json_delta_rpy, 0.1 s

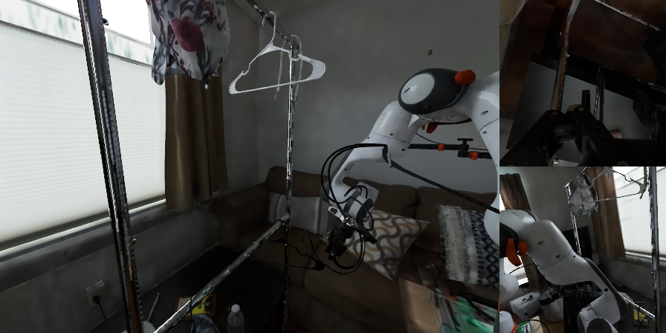R 416 -285 282, 34 16 -93, -43 90 0, 44. Camera 271 507 807, 58 -79 -17, -81 -59 -1

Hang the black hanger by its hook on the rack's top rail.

{"arm": {"position": {"x": 5.3, "y": 2.7, "z": -11.6}, "grip": 0.39}}
